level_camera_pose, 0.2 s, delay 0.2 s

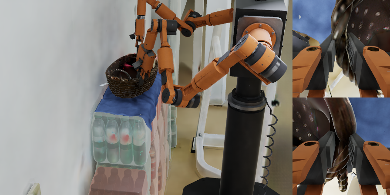R -37 893 2114, -6 92 -39, 9 39 92, 17. L -30 896 1863, -19 92 35, -48 -40 78, 15. Camera 1264, 0 47 88, 100 0 0
R491723779494592461509539592017 L492724716481592535452460578015

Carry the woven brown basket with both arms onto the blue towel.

R485727797500592461496539592000 L496727734475592531442460571000
